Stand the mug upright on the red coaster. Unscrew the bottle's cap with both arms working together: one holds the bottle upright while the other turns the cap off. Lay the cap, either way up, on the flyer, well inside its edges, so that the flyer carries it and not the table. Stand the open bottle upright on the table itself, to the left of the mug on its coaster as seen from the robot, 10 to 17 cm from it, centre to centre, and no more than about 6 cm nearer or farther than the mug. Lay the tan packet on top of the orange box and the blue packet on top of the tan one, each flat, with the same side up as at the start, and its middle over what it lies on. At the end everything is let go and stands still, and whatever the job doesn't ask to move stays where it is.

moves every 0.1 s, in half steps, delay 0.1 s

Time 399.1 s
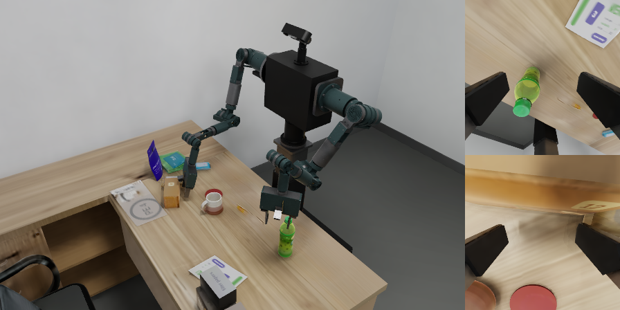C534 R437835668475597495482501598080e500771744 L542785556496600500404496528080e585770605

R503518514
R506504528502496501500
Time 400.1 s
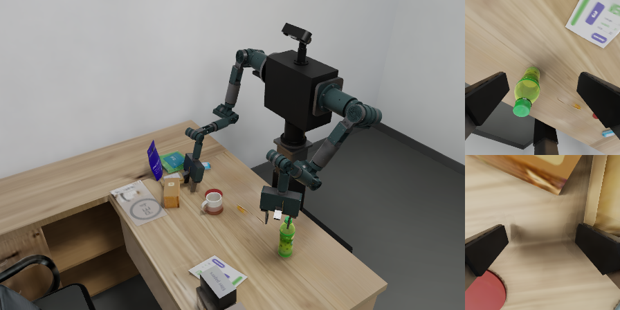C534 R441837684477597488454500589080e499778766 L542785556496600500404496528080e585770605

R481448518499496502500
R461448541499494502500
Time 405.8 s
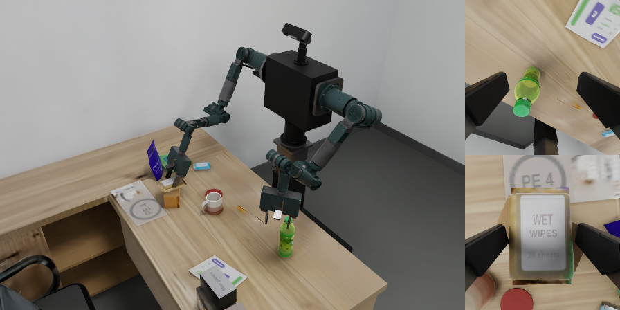C534 R421812663464591479452501588079e487769750 L542785556496600500404496528080e585770605

R529474558502506494500
R544498589504512486500
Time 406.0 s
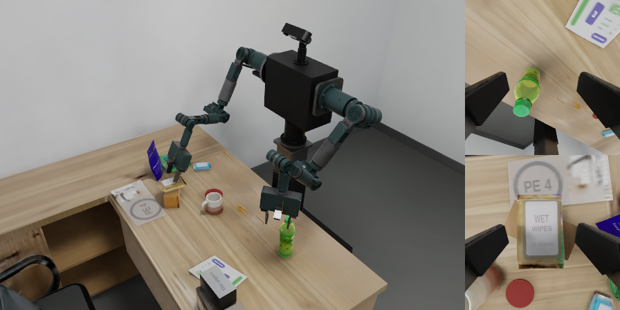C534 R423806666464591479453501588079e487769752 L542785556496600500404496528080e585770605

R555514613507516483500
R558522620508518481500
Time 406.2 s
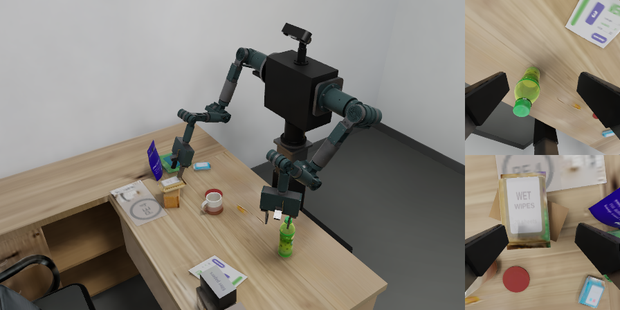C534 R429807676469593483458502591079e489772757 L542785556496600500404496528080e585770605

R559528618507520478500
R556534611507522478500
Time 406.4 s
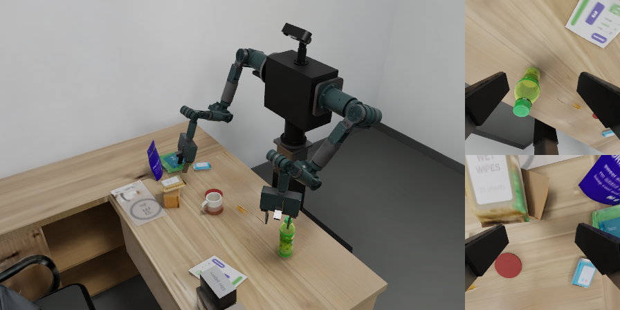C534 R435809689475596488464503593079e492776764 L542785556496600500404496528080e585770605

R557538614507522478500
R557544614507520478500
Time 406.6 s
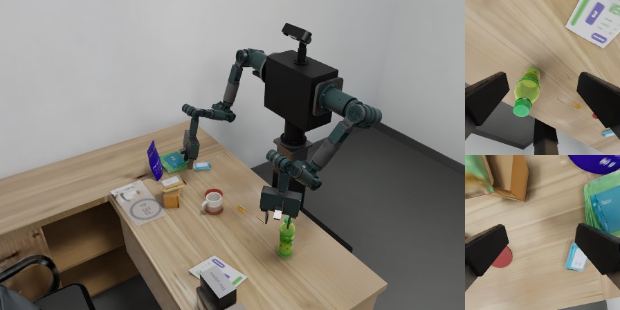C534 R441813701482598492472503596079e496779770 L542785556496600500404496528080e585770605

R557548614507520478500
R552552606507518483500
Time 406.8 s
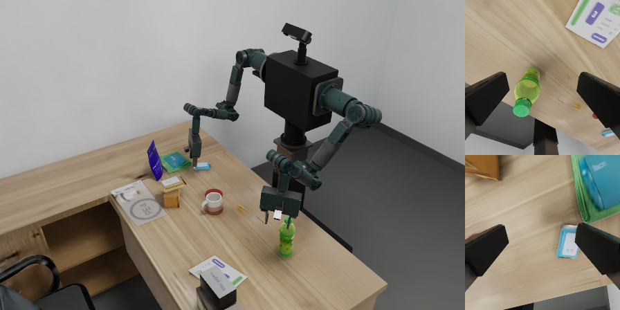C534 R447817713490599495480503598079e501781777 L542785556496600500404496528080e585770605

R548558599507514486500
R532552567505508489500
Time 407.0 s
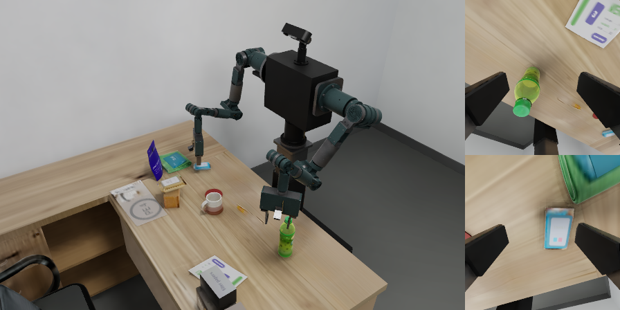C534 R453823724496600498486501599079e506782784 L542785556496600500404496528080e585770605

R519544537502506494500
R509524515e505498522
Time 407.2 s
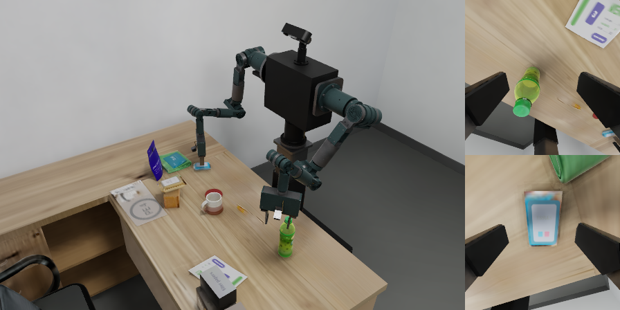C534 R456828730499600500489500599079e510783789 L542785556496600500404496528080e585770605

R506506506e496498514
hold
